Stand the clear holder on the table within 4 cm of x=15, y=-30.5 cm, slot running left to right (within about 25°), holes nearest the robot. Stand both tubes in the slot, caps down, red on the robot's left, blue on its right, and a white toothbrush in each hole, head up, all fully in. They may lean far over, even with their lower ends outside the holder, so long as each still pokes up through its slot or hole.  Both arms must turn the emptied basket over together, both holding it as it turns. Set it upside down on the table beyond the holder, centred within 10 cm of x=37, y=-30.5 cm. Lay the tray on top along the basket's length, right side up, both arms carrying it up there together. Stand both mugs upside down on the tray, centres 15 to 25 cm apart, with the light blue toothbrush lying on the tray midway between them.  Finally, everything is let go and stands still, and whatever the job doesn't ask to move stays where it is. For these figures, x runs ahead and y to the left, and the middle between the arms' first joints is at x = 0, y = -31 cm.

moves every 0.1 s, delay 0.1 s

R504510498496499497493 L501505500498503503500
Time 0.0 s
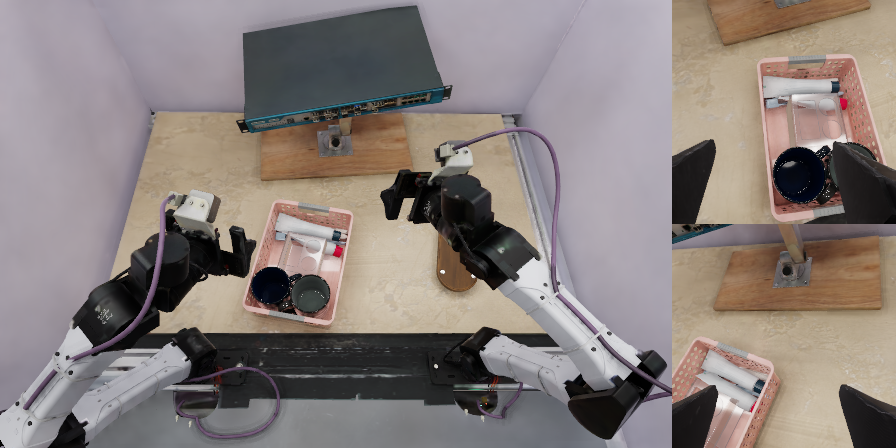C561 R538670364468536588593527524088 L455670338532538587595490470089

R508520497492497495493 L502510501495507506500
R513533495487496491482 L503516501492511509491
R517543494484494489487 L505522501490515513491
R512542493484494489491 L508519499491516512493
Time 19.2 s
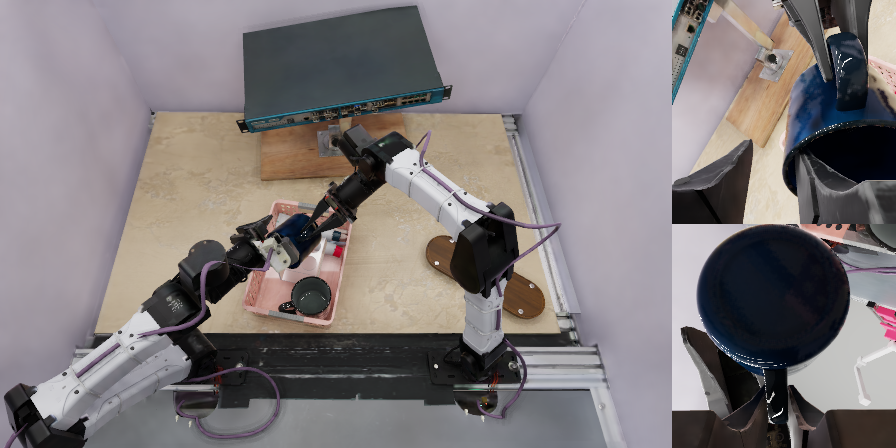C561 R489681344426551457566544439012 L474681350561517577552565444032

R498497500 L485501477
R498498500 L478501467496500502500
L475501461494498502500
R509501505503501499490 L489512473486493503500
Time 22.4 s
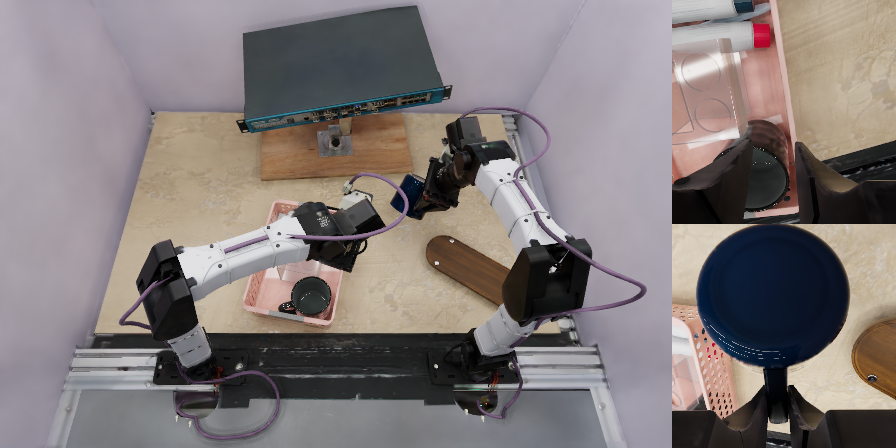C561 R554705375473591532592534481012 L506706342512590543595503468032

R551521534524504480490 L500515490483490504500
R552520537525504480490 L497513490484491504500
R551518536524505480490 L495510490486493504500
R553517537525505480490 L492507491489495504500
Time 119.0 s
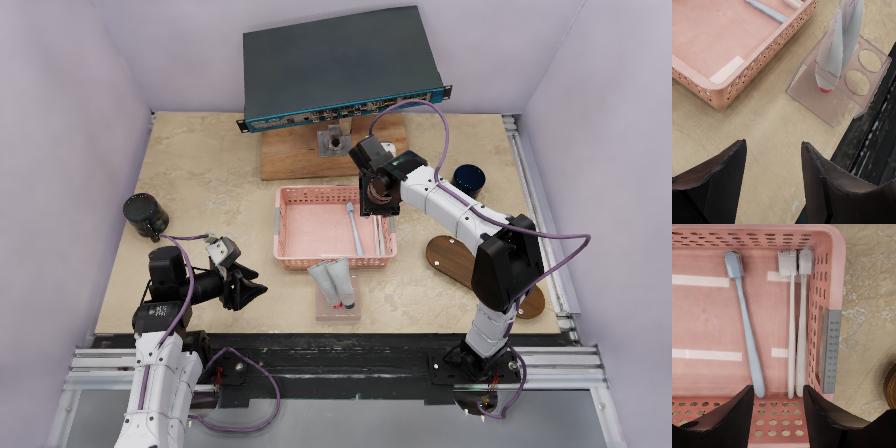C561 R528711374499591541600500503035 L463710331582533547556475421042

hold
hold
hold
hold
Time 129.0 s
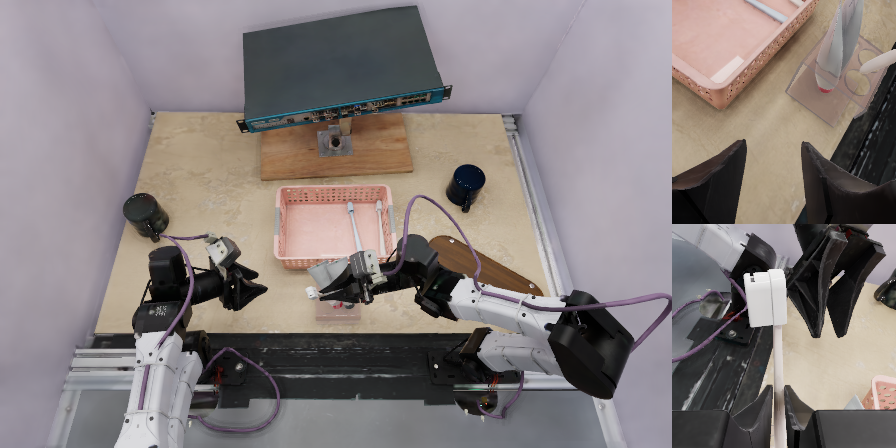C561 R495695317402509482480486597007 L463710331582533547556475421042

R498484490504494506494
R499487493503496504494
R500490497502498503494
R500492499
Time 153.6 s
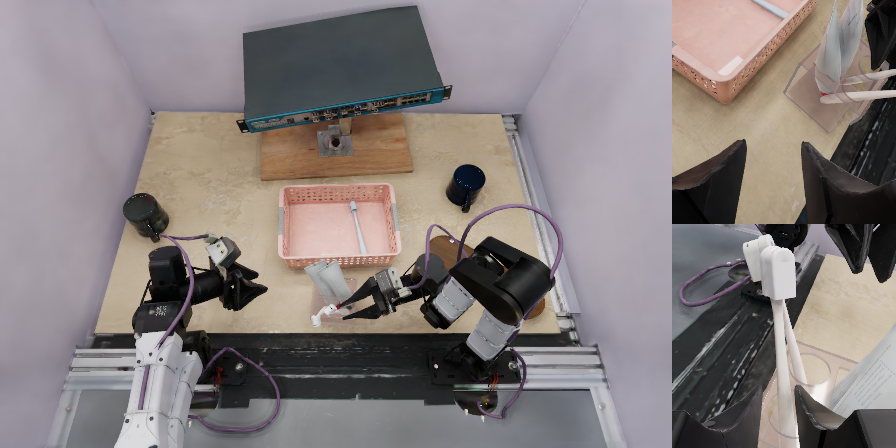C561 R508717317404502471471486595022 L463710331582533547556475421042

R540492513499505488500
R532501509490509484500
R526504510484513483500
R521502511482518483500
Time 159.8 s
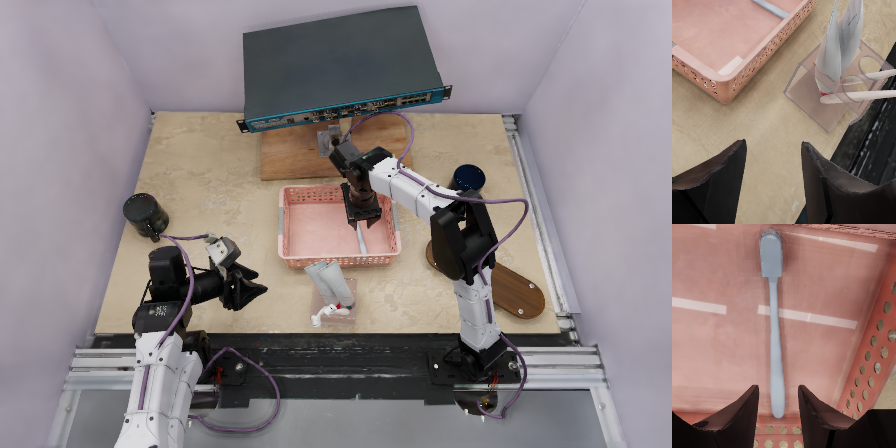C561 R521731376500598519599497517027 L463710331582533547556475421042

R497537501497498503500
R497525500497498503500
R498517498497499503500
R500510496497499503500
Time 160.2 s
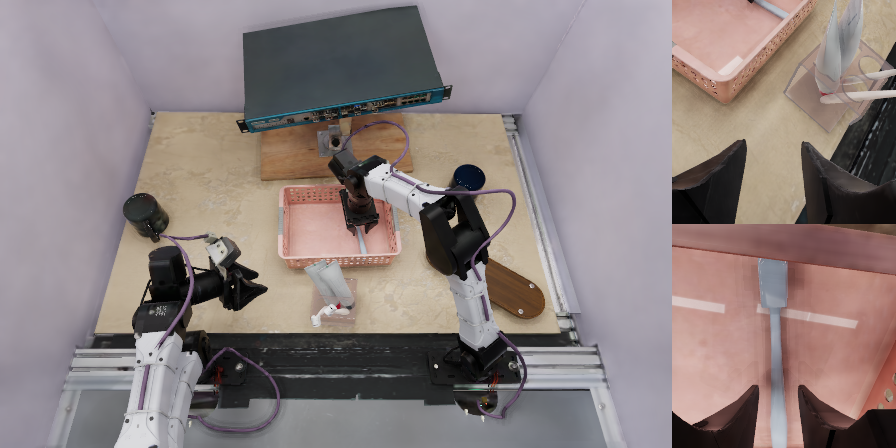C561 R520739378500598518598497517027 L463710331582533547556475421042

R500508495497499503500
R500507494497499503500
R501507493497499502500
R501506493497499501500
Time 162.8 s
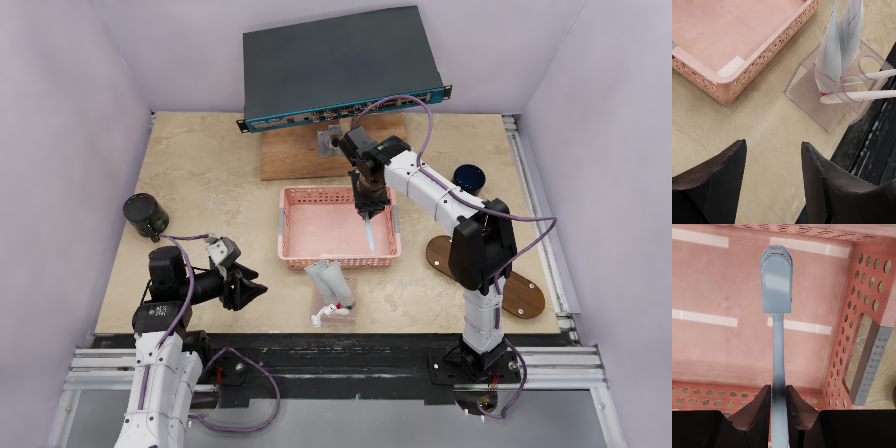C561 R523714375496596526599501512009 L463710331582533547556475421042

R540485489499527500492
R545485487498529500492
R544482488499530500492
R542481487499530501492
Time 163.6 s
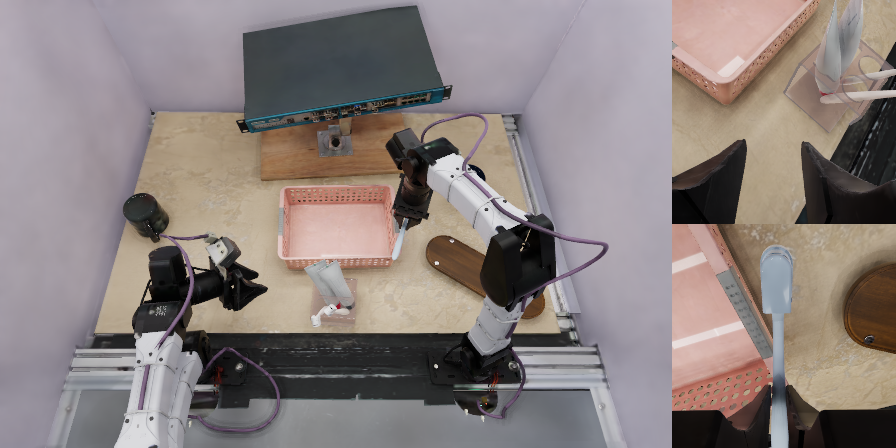C561 R547712366507598516593499464009 L463710331582533547556475421042

R534493487501515500492
R540495484500516500492
R543496485501513501492
R541497487503509501492
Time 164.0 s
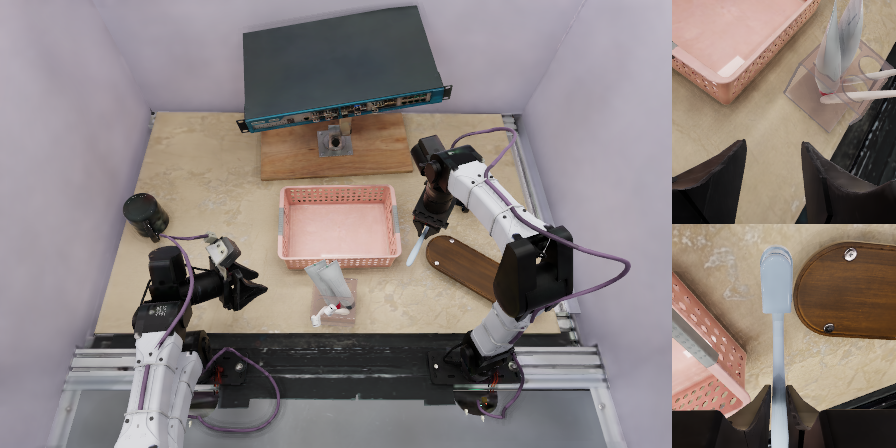C561 R559713361510599511586497450009 L463710331582533547556475421042

R539500487503505502492
R538503489504501501492
R538504491505499501492
R538504492505497501492
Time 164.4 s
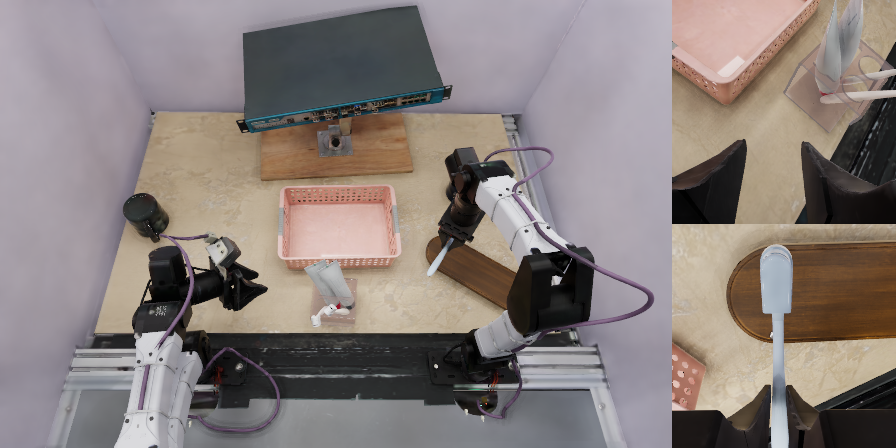C561 R572716354511599508581496442009 L463710331582533547556475421042

R539504492506496501492
R539504493506496500492
R539505493506495500492
R537508495506495500492
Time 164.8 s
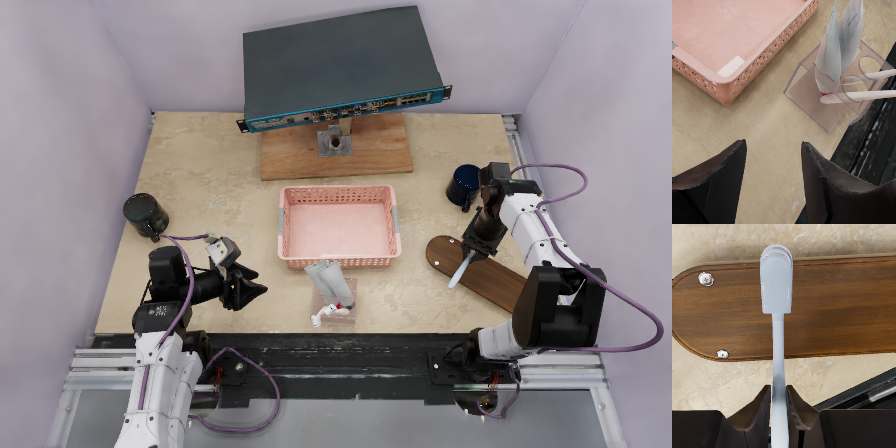C561 R585720348509599507580497440009 L463710331582533547556475421042

R534510497506495500492
R526508501505494499492
R517509506506494499492
R510509510506495499492
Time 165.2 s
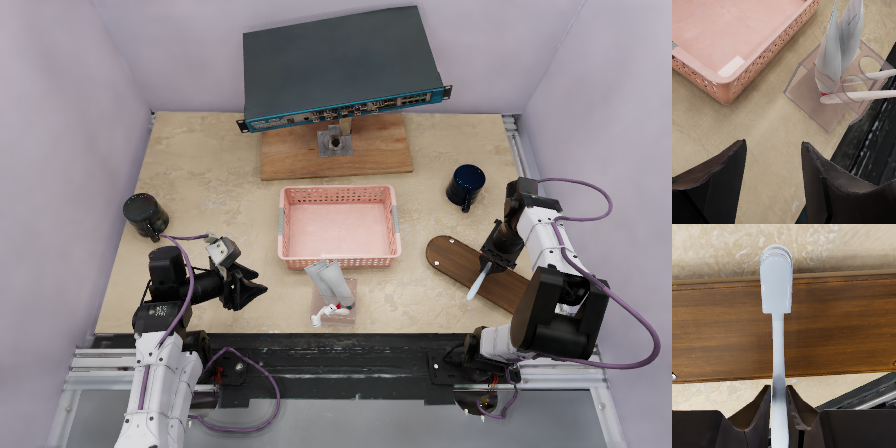C561 R594725343509599507581497441009 L463710331582533547556475421042

R507511510506496499492
R506507510505498499492
R505505511505499499492
R504504511504499499492
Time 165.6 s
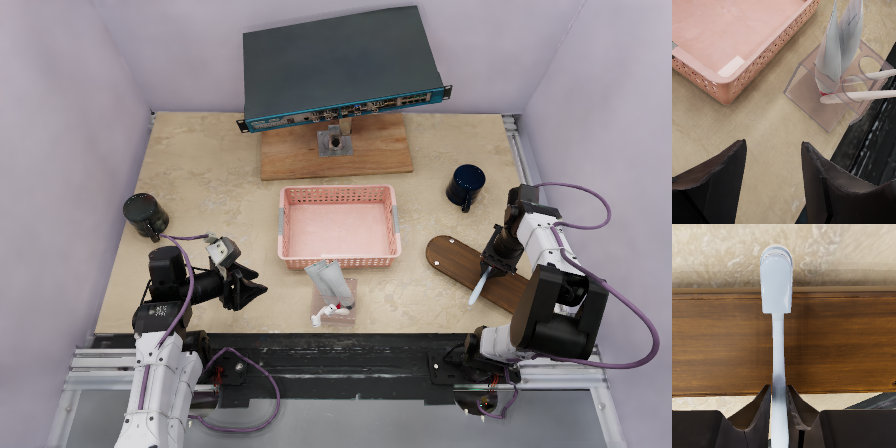C561 R596730343508599509582498443009 L463710331582533547556475421042

R503505510504499499492
R503506509503499499492
R503506509503500499492
R503506509
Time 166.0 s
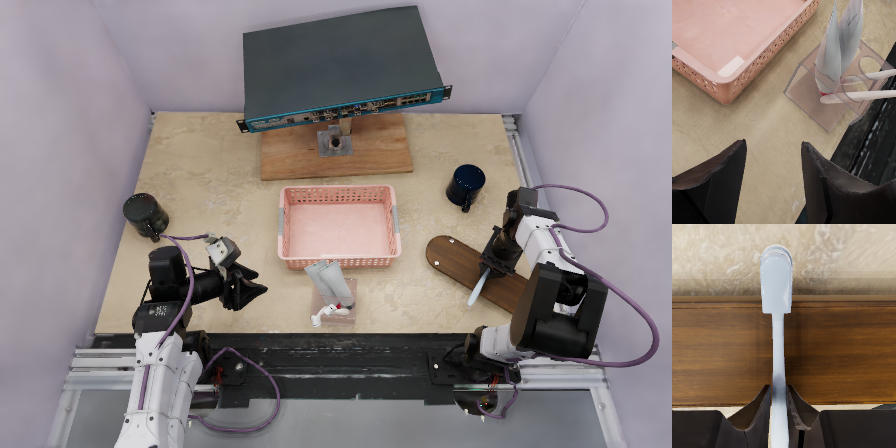C561 R596732343509599510583499444009 L463710331582533547556475421042

R503503509
R503500509
R503497510
R502497509
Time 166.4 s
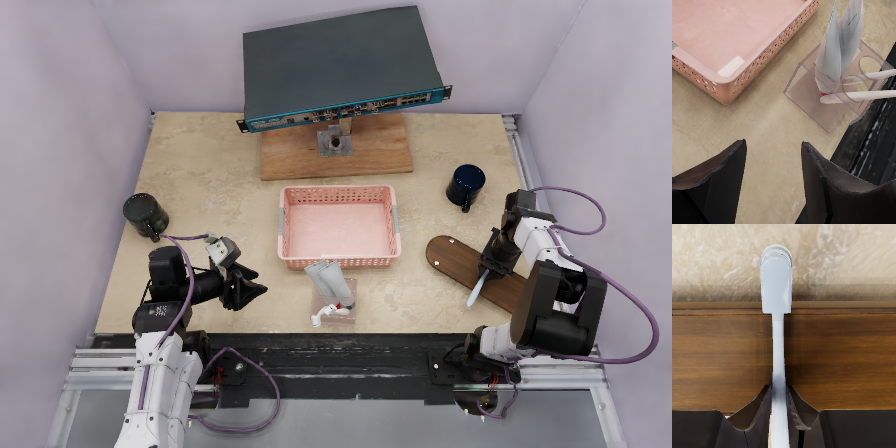C561 R596734343509599511583499444009 L463710331582533547556475421042

R502497508
R502497508
R502496507
R502496507
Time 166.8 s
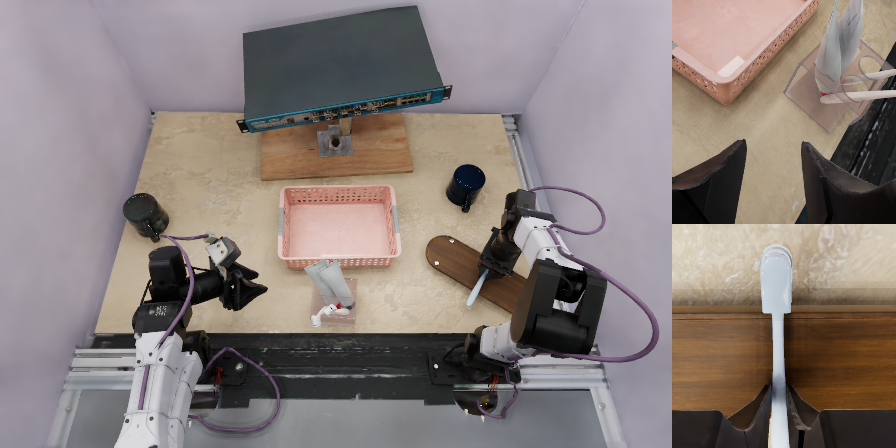C561 R596734344509599511583499444009 L463710331582533547556475421042

R502495506
R502495506
R501496505
R501498502
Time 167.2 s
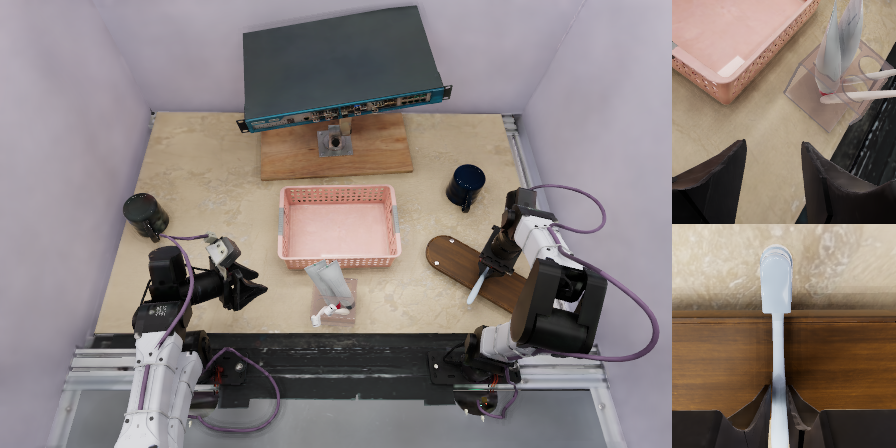C561 R597734345509599512583499444009 L463710331582533547556475421042

hold
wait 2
R500500500500500500518
R500500499500500500518
R500500500500500500516
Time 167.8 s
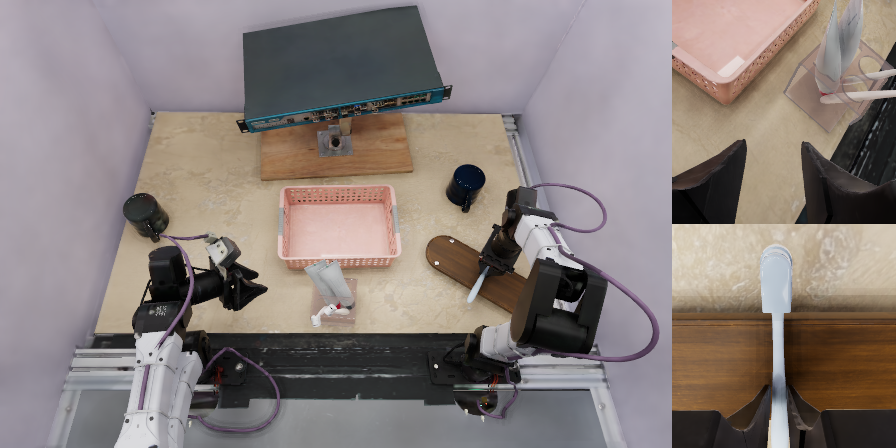C561 R597733345509599513583500444018 L463710331582533547556475421042

hold
hold
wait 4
R500485499
R500471499
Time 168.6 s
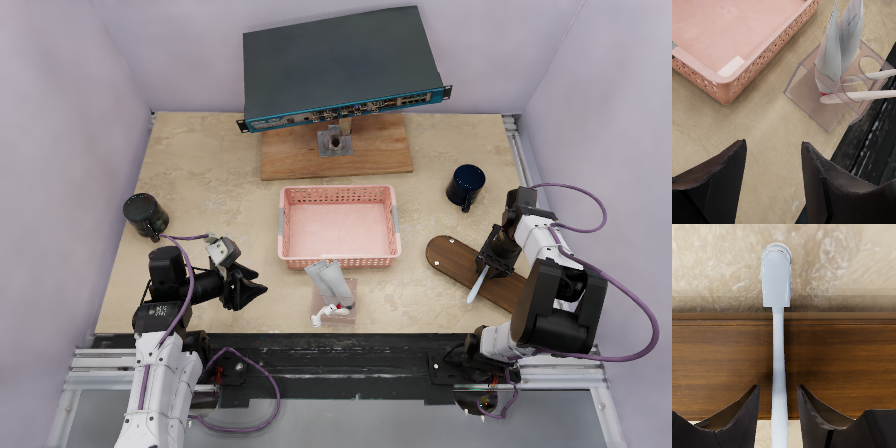C561 R597733345509599513583500444026 L463710331582533547556475421042

R498460505502494501500
R495456508505489502500
R490473509506482503507
R486490510506477505507
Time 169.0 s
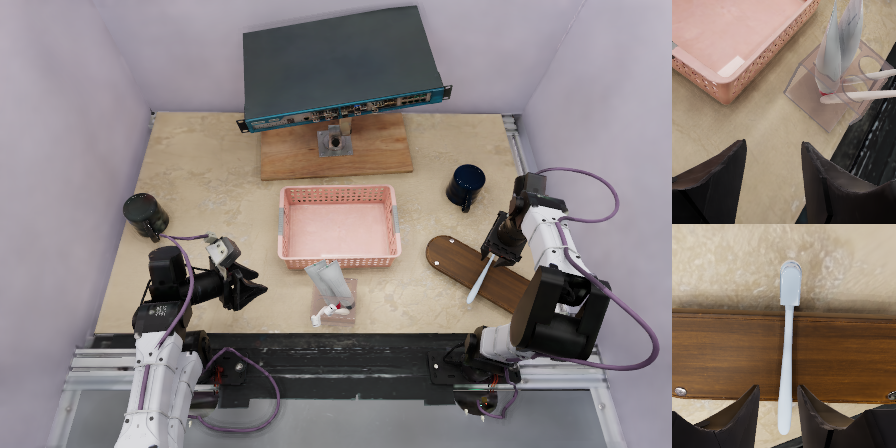C561 R597723350509598519585502448027 L463710331582533547556475421042

R484504512507474505508
R484509517510473505500
R484511522512472504500
R483515522513471503500
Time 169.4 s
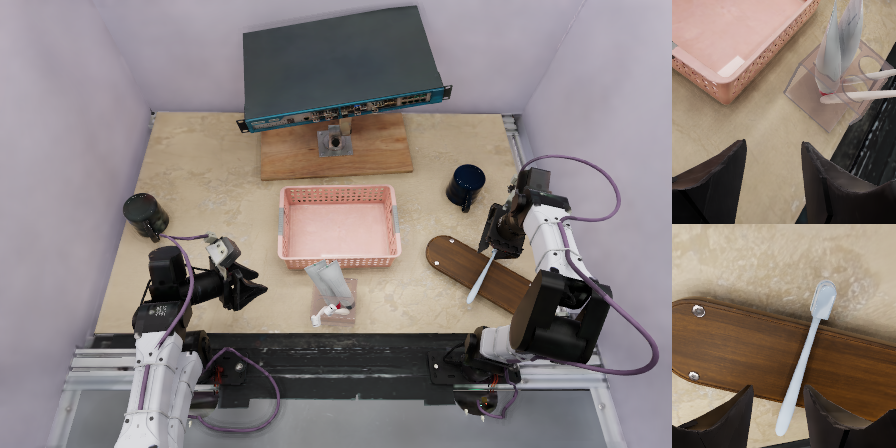C561 R595721354501596528594509466036 L463710331582533547556475421042

R481515522513470503500
R481516522513470502500
R480514522514470502500
R480513522515471501500
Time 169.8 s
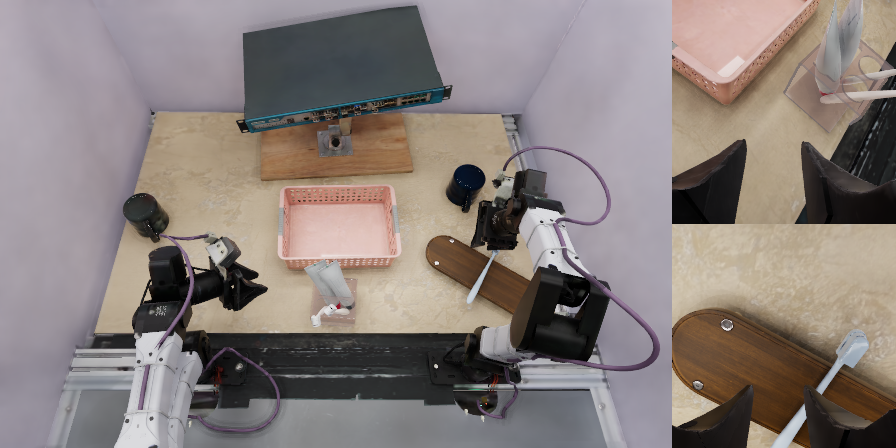C561 R592724361491592538599513492036 L463710331582533547556475421042

R480512521516471501500
R479511521516471500500
R479510521517471500500
R478509520517471499500
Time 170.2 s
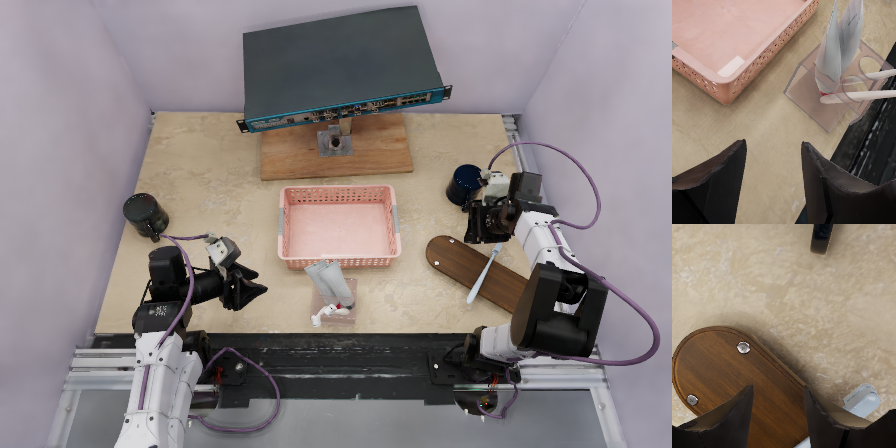C561 R589726367481586547598512517036 L463710331582533547556475421042

R477507519518471499500 L500499505504502501500
R477506519518472499500 L499498510509504503500
R476505518519472499500 L499497518516506505495
R476504517519472498500 L499495524522509507495
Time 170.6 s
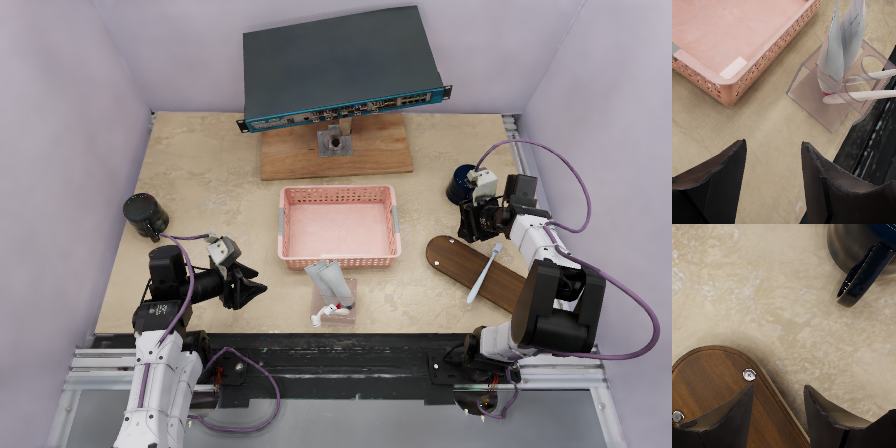C561 R586727372471579554591505541036 L463710332582533547555478420042

R475503515520472498500 L499493527526511508495
R474501515520472497500 L499492529529512509500
R474501513521473497500 L500491529531512510500
R473500512521473497500 L500489529533512510500
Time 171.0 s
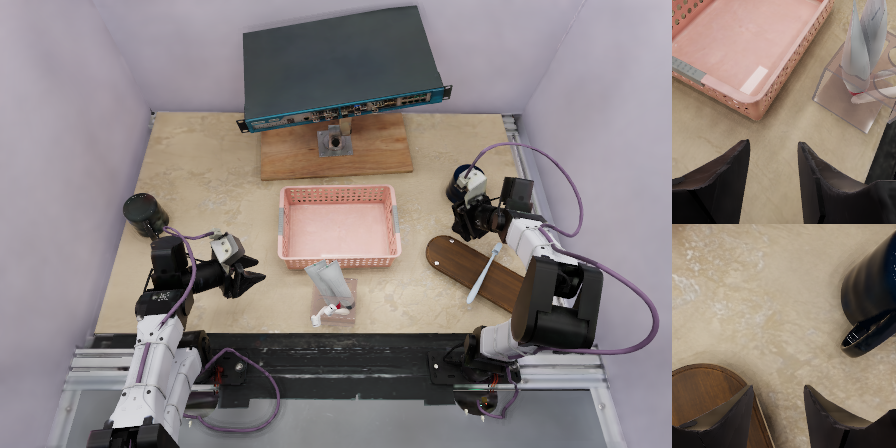C561 R582726377461570560580493560036 L462711339583531546550496413037

R473499510521474497500 L500488529533512510500
R473497510521474497500 L501489528533513509500
R472496509522474497500 L502489527533512509500
R472496507522474497500 L502488527534512509500
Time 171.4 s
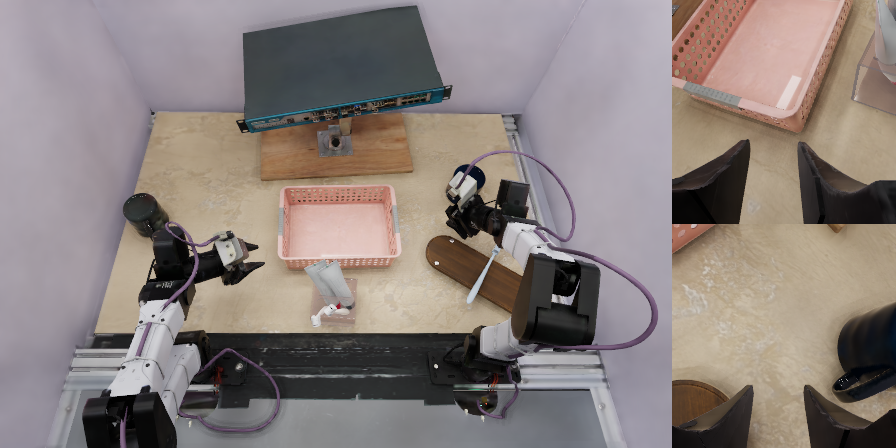C561 R578725381452561563565477573036 L462710347585528546540523411037

R471496504523475496500 L501487526534512510500
R471494503523475496500 L502489525533512510500
R471493501523475496500 L502490524533511510500
R471491501524475496500 L502487525534511509500
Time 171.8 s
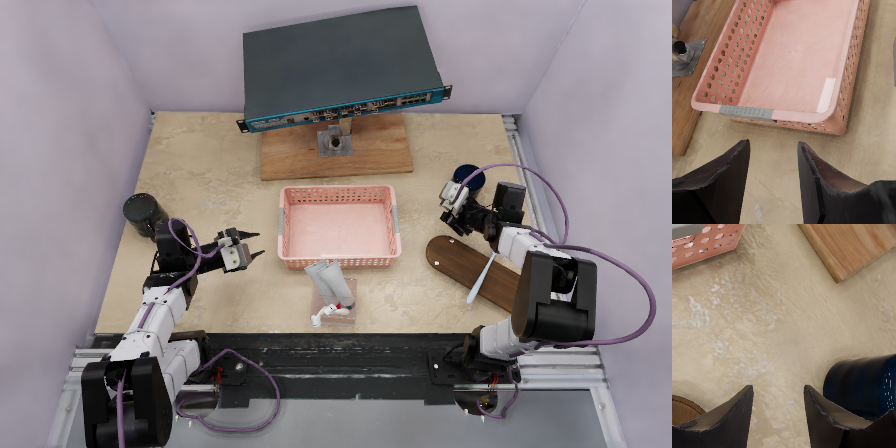C561 R573724384442551563548459577036 L461710354586524544529548417037

R471492498524476496500 L502485524535510509500
R470492495524476496500 L502484523535511509500
R470491494524477496500 L502485521535510509500
R471490493524477496500 L502486520535510509500
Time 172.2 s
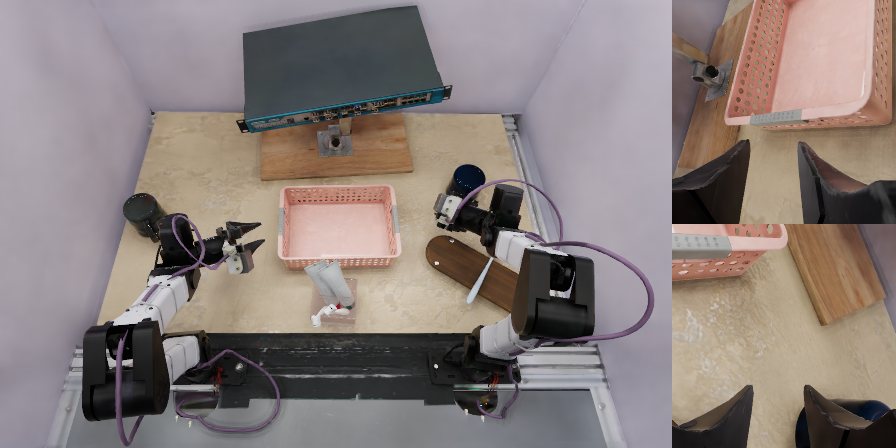C561 R568721386433542562531440574036 L462711361588521542517569430037

R471490491524477496500 L503486520535510509500
R471490489524477496500 L503486519535509509500
R471490486525478496500 L503487517535509509500
R471490484525478497500 L502486516536509509500
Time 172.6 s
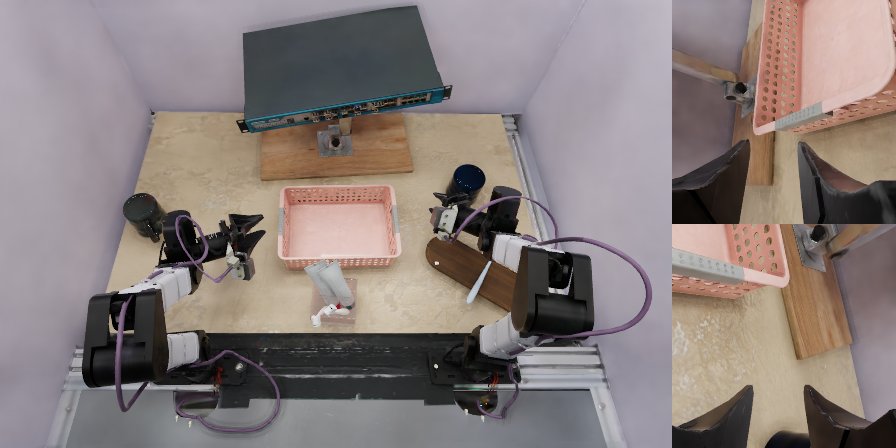C561 R563717386425532558515423562036 L462711365590517540506586450037

R472490482525479497500 L502487514536509509500
R472489481525479497500 L503488513535509509500
R473489479525480497500 L504502512532508508500
R473489478525480497500 L505516512530506507500
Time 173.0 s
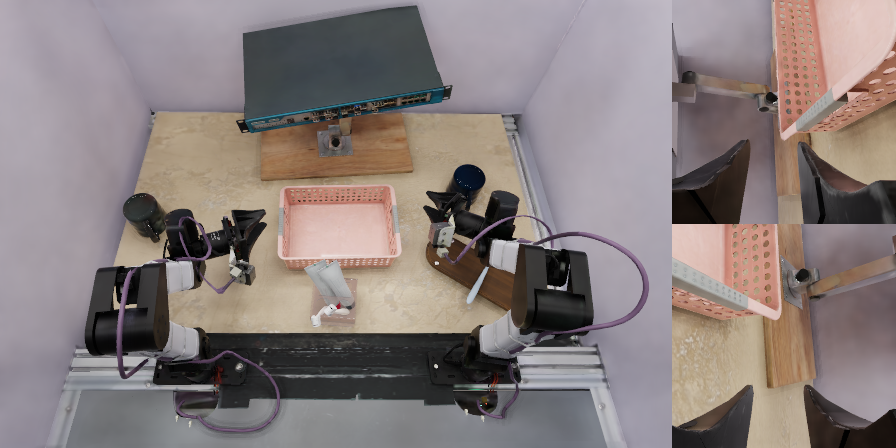C561 R558713384418523552502410543036 L463711369592514537495597475037

R478493480519484498500 L505517509523505505500
R478494479519484498500 L505518505518503503500
R478495477520483497500 L507515501514503502500
R476508476519483497500 L507511499510502501500
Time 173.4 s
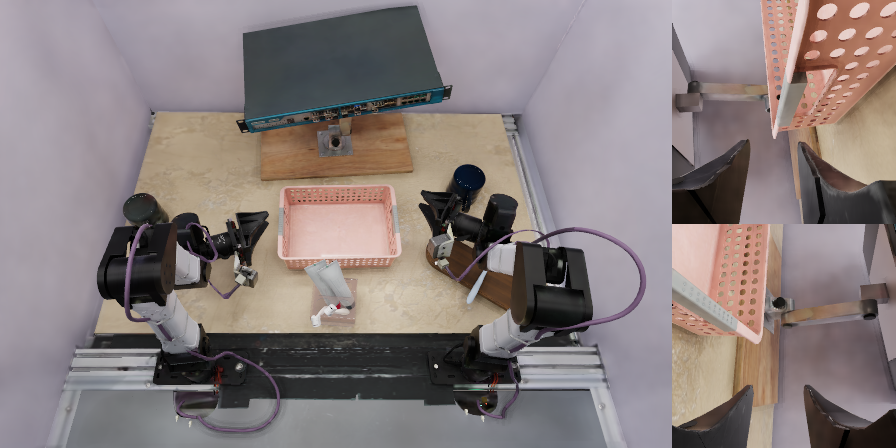C561 R554709382413516546494403523036 L463720373592512537490599491037

R476518478517484498500 L506506497506502500500
R478524480514487499500 L504494497507501500500
R483517482511490500500 L502493498505501500500
R487508485509492500500 L503498497
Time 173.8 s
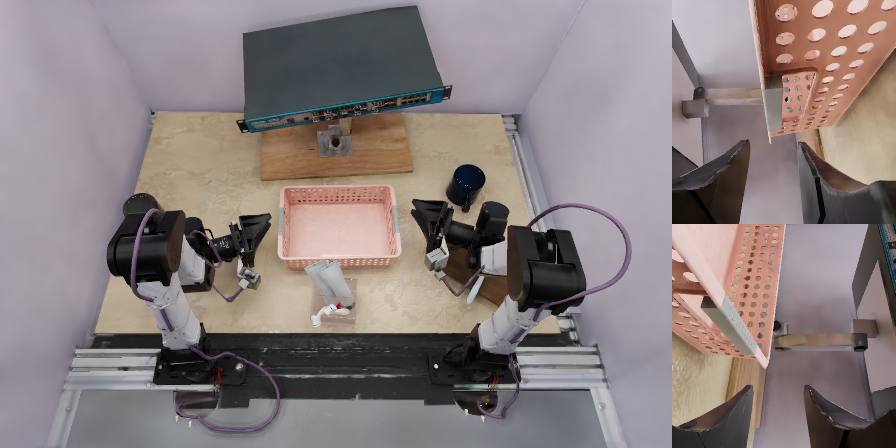C561 R550715379408513538490401510036 L464722373592510537489599498037

R489504488507494500500 L503502496
R489509488503495500500 L503502496
R489513488500495501500 L502502497
R490514488499496501500 L501502498
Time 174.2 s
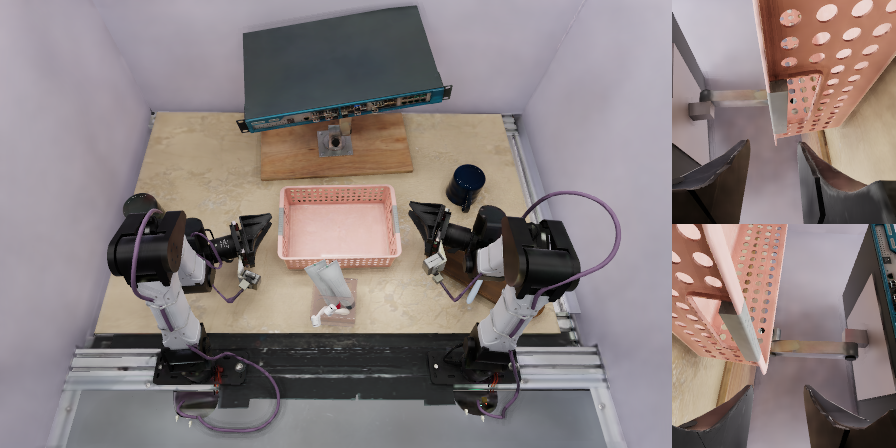C561 R549716379408511537489401501036 L464721372593510536489599500037

R491514488499496501500
R491514488498496501500
R491511488498496501500
R492509487498497501500
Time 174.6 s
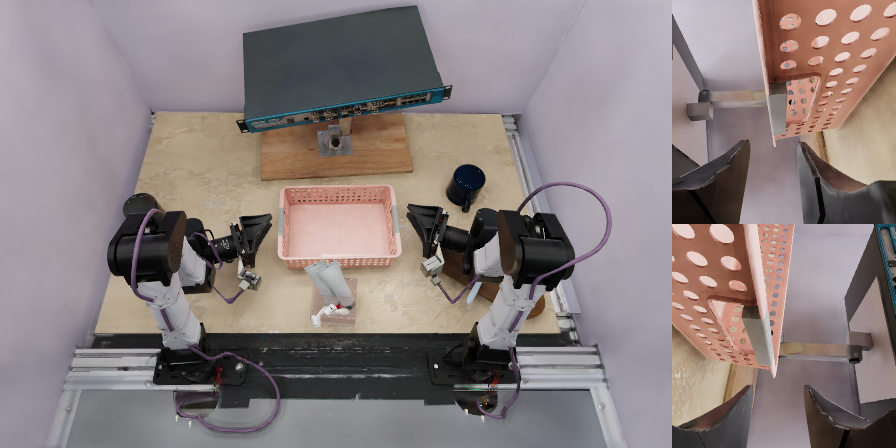C561 R548719379407511536489401500036 L464722372593510536490599499037

R492506487498497501500
R492506487497497501500
R492506488496497501500
R493507488495497501500
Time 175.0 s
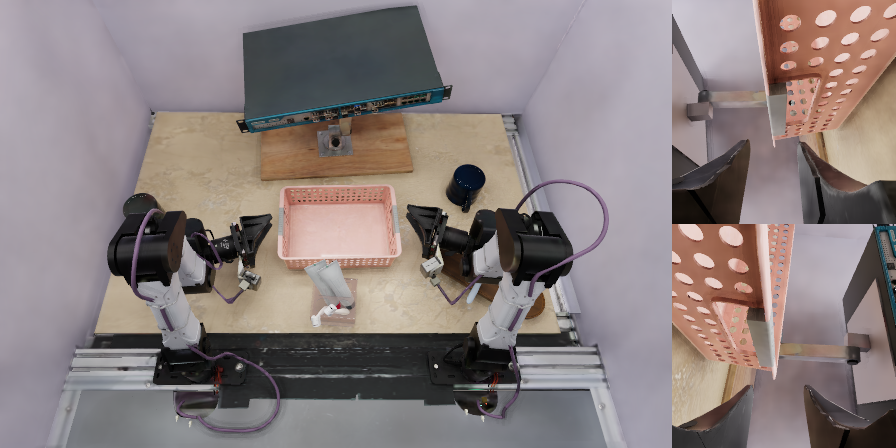C561 R548719379407510536489401498036 L464722372593510536490599499037

R494506490496497501500
R497504493497498501500
R498502496
R498502497
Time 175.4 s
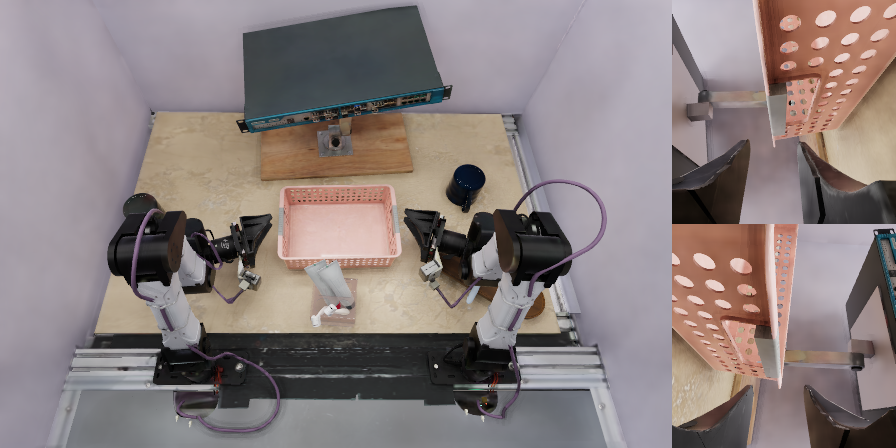C561 R547721376407511534489401501036 L464722372593510536490599499037

R499501499
hold
hold
hold
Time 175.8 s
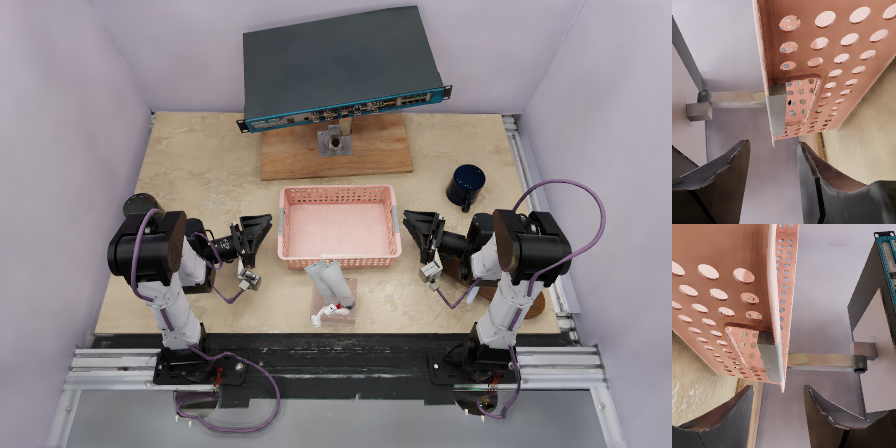C561 R546721376406511533490401502036 L464722372593510536490599499037

R492500502 L508501503
R483501503500501500500 L518502506
R477502505 L524502509500501500500
R477502508501505499500 L523498514
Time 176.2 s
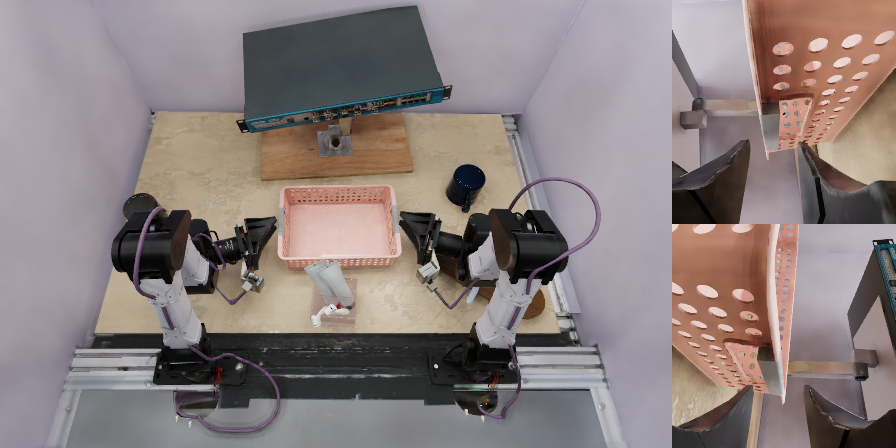C561 R542722375405510530490401503036 L469724371594511532490599495037

R489499511502507499500 L511493518505497501500
R498497512503508499500 L503490518506495501500
R504496511502507500500 L498491515506495500500
R505498509502506500500 L497491513505496500500
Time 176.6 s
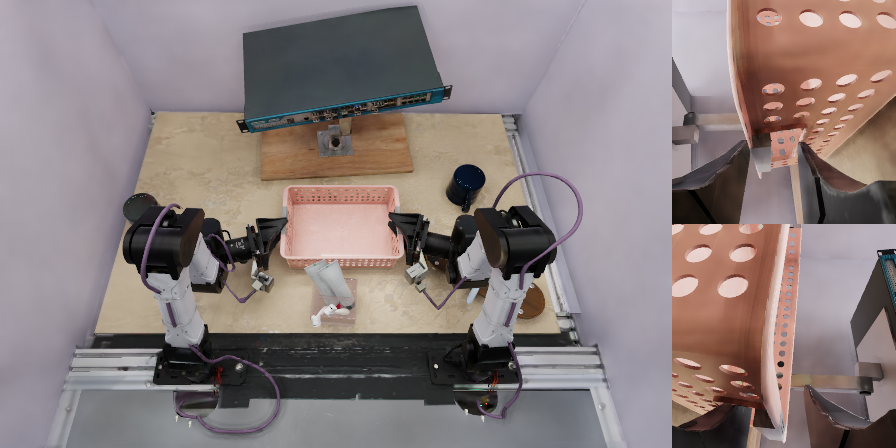C561 R537722375405511531490401503036 L474725371594512531490599494037

R504499507501505499465 L497491512506497500464
R504499507501504499465 L497491512506497500464
R503498505501503499477 L497492511505497500477
R502500504 L496503506498496501500
